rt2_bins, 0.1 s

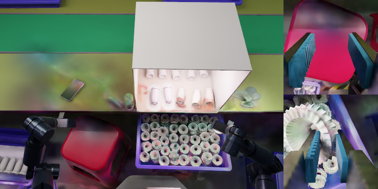R 430 -385 48, 32 -17 -93, -45 -89 0, 15. L 453 462 71, 33 -18 -93, -5 -98 18, 32. Camera 74 48 1158, 46 2 -89, 2 -100 -1

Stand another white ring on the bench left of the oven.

0 143 115 136 144 120 106 255 120 107 121 125 135 140 179
